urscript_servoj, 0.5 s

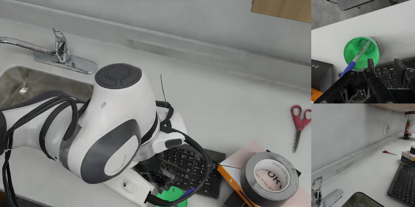R joints -35 -29 13 -155 -4 128 -3, 333 -169 137, -5 -16 -99, 29 94 -17, 34. Camera 76 -250 808, 57 17 -80, 28 -96 0
servoj([-0.6168, -0.5097, 0.2356, -2.7090, -0.0777, 2.2389, -0.0556])
rq_move(151)

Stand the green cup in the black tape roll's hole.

servoj([-0.6408, -0.4317, 0.2433, -2.7486, -0.1036, 2.3544, -0.0428])
rq_move(149)
